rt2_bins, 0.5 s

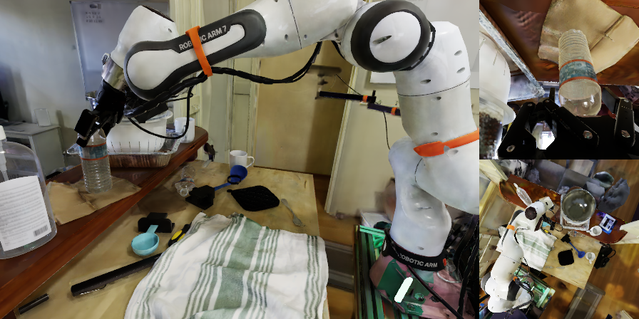R 787 208 302, 54 14 -83, -25 97 0, 77. Camera 226 639 507, 33 -87 -37, -93 -37 5

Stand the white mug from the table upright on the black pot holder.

0 128 128 128 128 128 128 0
